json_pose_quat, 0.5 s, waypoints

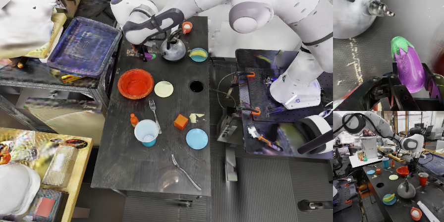R 676 -172 71, -21 -2 -98, 20 98 -6, 36. Camera 524 568 943, 3 -44 -90, -100 -5 -1
{"arm": {"position": [0.676, -0.172, 0.071], "rotation": [0.106, -0.103, -0.989, 0.020], "gripper": 0.036}}

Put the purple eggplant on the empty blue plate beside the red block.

{"arm": {"position": [0.601, 0.007, 0.101], "rotation": [0.107, -0.255, -0.961, 0.002], "gripper": 0.000}}
